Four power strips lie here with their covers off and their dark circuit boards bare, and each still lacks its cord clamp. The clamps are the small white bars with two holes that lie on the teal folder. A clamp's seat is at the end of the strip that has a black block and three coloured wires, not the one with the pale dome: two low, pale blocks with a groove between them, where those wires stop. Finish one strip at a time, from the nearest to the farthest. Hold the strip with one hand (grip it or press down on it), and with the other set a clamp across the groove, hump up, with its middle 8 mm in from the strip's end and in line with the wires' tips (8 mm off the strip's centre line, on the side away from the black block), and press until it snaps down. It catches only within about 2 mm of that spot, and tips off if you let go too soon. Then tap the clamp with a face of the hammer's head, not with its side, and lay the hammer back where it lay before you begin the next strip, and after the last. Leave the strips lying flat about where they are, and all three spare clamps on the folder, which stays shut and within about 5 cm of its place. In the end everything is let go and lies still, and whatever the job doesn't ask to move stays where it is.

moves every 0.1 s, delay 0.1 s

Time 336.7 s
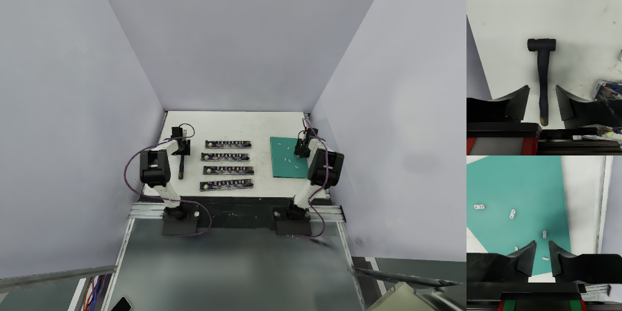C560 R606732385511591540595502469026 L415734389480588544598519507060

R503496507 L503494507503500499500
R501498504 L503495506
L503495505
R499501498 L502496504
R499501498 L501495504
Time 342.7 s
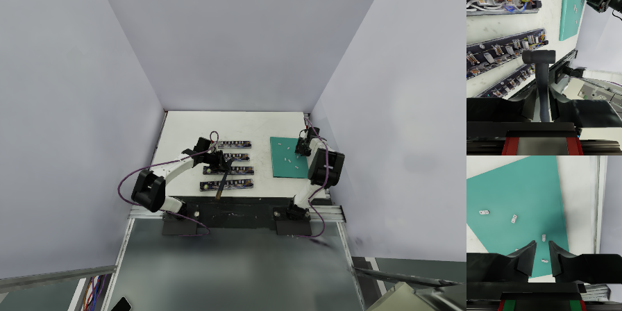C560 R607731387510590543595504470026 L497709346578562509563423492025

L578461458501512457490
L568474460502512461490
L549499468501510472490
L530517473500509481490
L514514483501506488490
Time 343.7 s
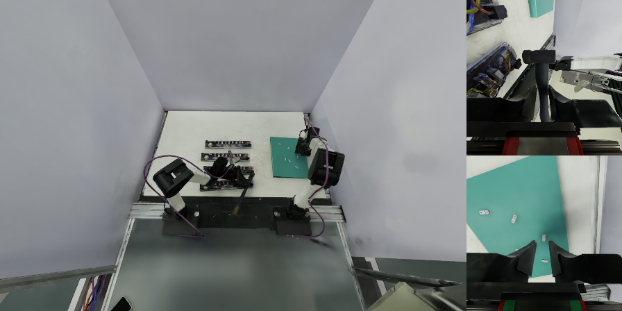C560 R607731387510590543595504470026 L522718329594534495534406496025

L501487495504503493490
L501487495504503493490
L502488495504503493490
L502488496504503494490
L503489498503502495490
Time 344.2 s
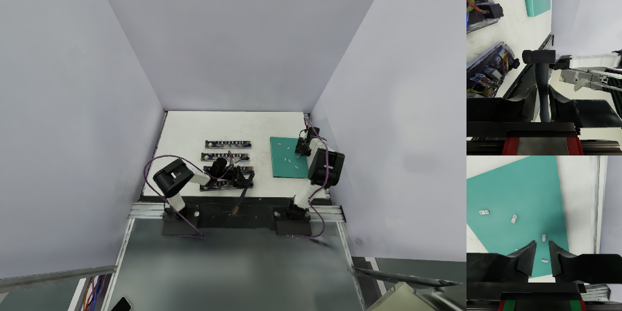C560 R607731387510590543595504470026 L522717328595532495531405495025

L502492499502502497490
L501495499
L501498499
L501498500
hold
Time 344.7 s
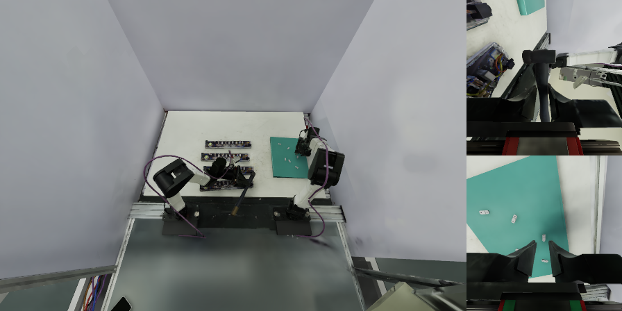C560 R607731387510590543595504470026 L522715328596528493528404492025

hold
L501498501
L501499501
L503497505501499499490
L506496509
L506500510
L506503510500499500490
L506516509497499503490
L505529509495499506490
L505543509492499509490
L503550508490498511490
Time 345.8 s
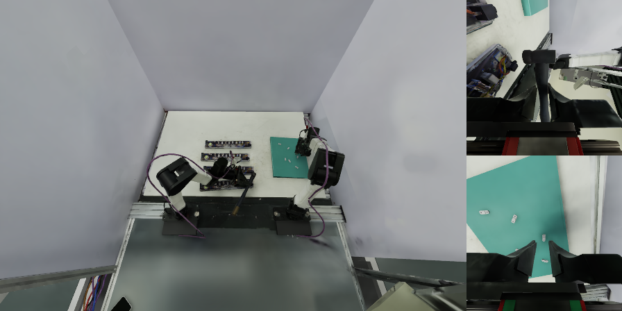C560 R607731387510590543595504470026 L523719328595531492531405495025

L503530508495499506490
L503508507499499501490
L500483505504498497490
L498463503507498493490
L479460500507500503490
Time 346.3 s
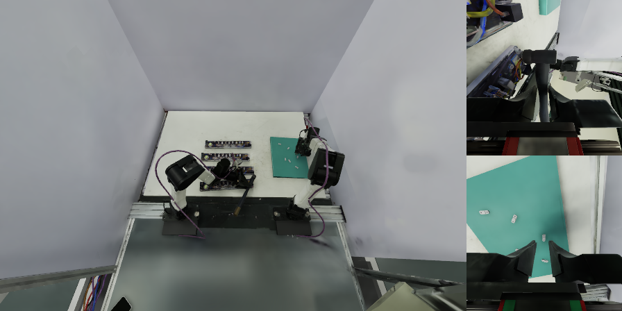C560 R607731387510590543595504470026 L524725329594534490534406498025

L459466497505501514490
L432490507504500527490
L414513520503497535490
L406526533502495540490
L401528536503494541490
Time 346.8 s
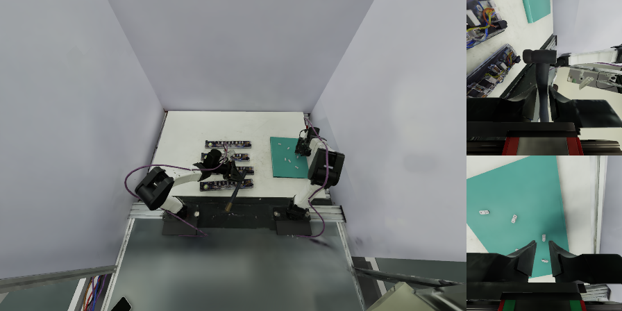C560 R607731387510590543595504470026 L510709334590543499543411485025

L399522537505494541490
L399517538506495540490
L403516535506496539490
L405517533504496539490
L404520534502494539490
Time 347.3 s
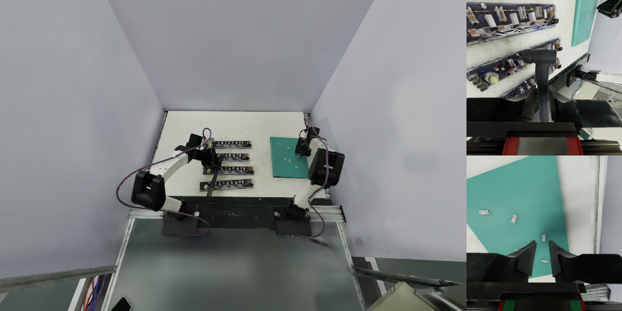C560 R607731387510590543595504470026 L478711357565574521576438483025

L403522535500493539490
L402520536500492539490
L402517537501491539490
L401514538502491539490
L401512539502490538490
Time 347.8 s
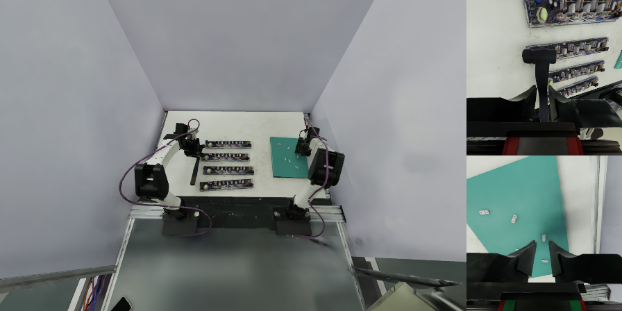C560 R607731387510590543595504470026 L446715376527589536596475490025

L403513543504489536490
L406514548506488535490
L428531539505490527490
L450545530504493520490
L473552513500496512490
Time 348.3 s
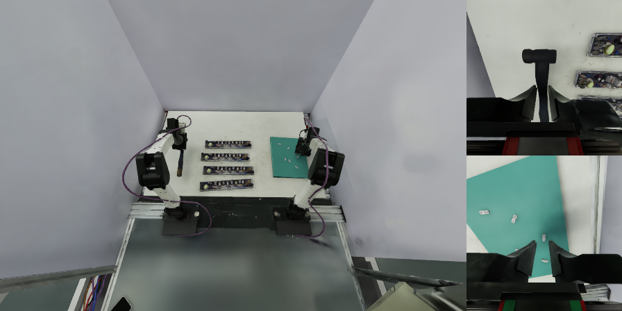C560 R607731387510590543595504470026 L418721393491589545600509502025

L486557498495497507490
L490549487492498505490
L491538485491498505490
L490527487493498505490
L489521490494498505490
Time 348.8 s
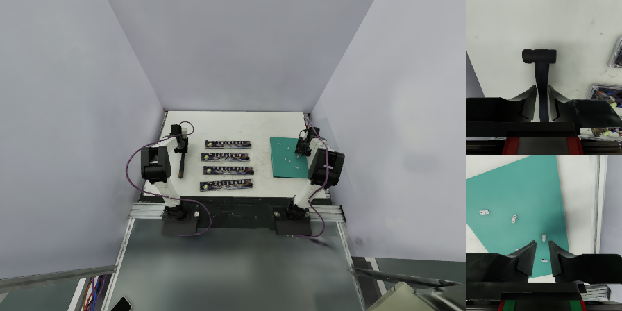C560 R607731387510590543595504470026 L416736395488589545599512502025

L489519489494498505490
L490520487493498505490
L490518486492498505515
L490517485492498505515
L490509485494498505515
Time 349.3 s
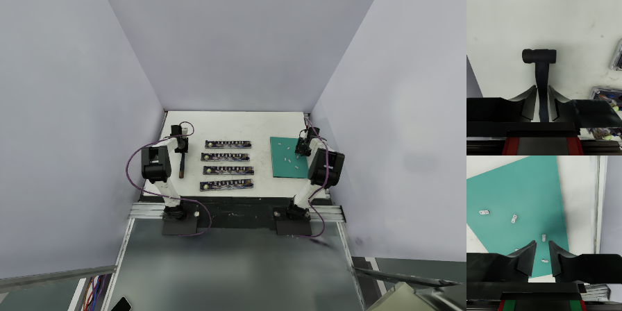C560 R607731387510590543595504470026 L416736396488588547599512503031

L490503483495498505500
L493489472490497504500
L495476462486496503500
L517469454483496501500
L538467452482497499500
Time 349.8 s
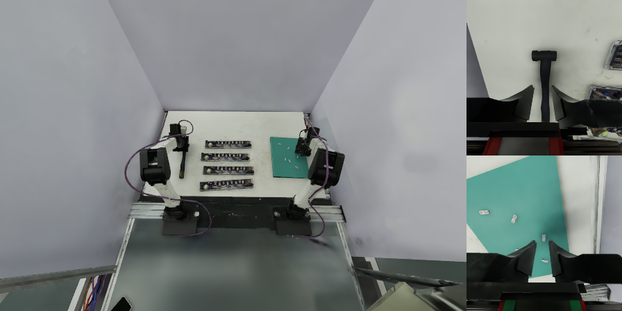C560 R607731387510590543595504470026 L416730395487587548599513503039

L563482447482499498500
L574498441480500497500
R501502501498501500500 L575511436478499498468
R502504501496501501500 L571516435476498499468
R503507501495501501500 L567516436477498500477
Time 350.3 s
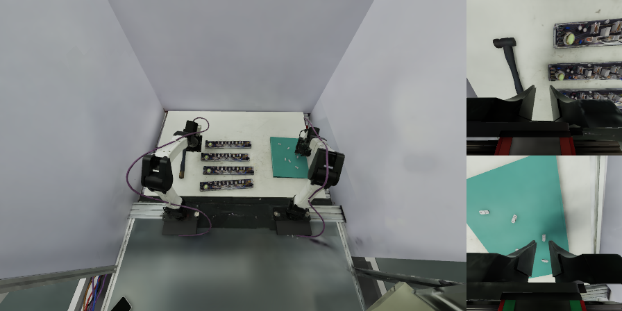C560 R607731387510590543595504470026 L446720385499590543600505493018

R504510503494501502500 L565513439478499501500
R504514504495501502500 L558512448481499502500
R504517503495501501500 L552514454482500503500
R504515502497501501500 L538520461483500505500
R504513503 L526524467485500507500
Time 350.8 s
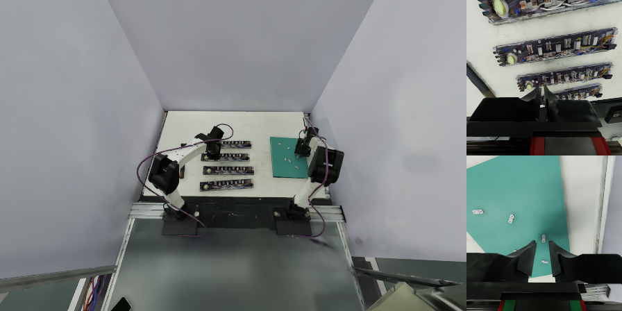C560 R607734386509592538595504470026 L478720370509594532599496484005

R504513504 L507526474487498509500
R504514504 L493527480489498510500
R504513504 L484523485490497511500
R503511503 L481520487491497510500
R503510502 L481520487491497511500
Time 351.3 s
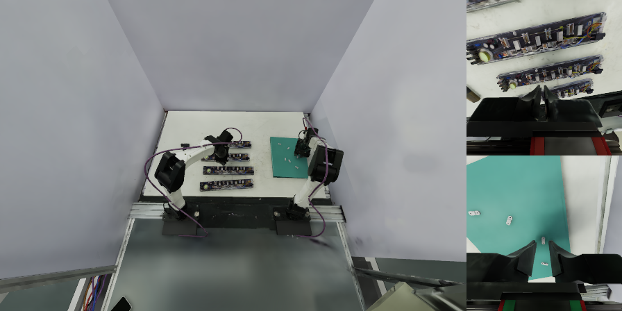C560 R607736387509592538595504469026 L486723365512595527598493481005

R503510501 L481519487491498511500
R503510501 L481519487492498511500
R503509501 L481519487492498511500
R502506500 L482517487492498510500
R501502501 L483512488493498508500
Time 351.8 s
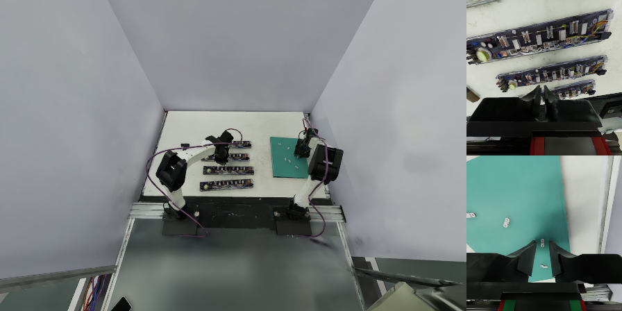C560 R608738387509592537595504469026 L486725365509596525598495482005

R500502500 L486507489495498506500
R500503499 L490503492497499504500
R500502499 L493502494498500503500
R500502499 L496501496
R500502499 L498500499
